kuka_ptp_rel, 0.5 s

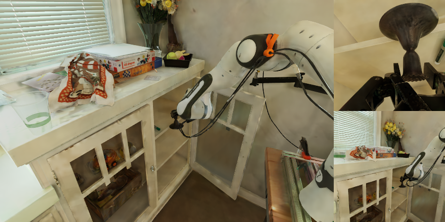R joints -45 68 12 -88 6 195 -19, 641 -458 103, 55 -30 -78, 50 87 2, 41. Camera 305 474 720, 34 -79 -51, -92 -39 0

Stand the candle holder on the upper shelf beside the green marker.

PTP_REL {A1 0.30, A2 -0.30, A3 -0.34, A4 -0.27, A5 0.33, A6 -0.08, A7 0.23}
GRIP(1.4)
